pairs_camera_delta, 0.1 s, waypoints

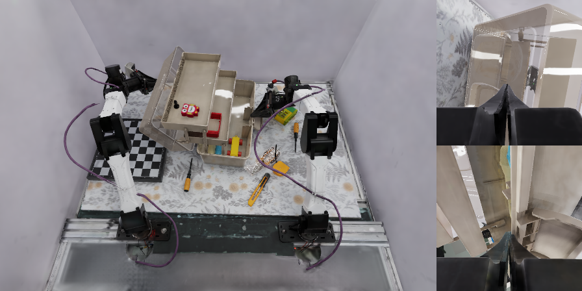R 152 -137 1046, -89 13 44, 44 53 73, 0. L -258 -284 1079, 76 -42 50, 17 -61 -77, 0. Camera 947, -2 -52 -86

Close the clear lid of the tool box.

R: position x=+7 y=+14 z=+25 rotation rx=-0.7 ry=+4.5 rz=-1.6 | L: position x=+35 y=-17 z=-47 rotation rx=+2.0 ry=+5.6 rz=+1.5
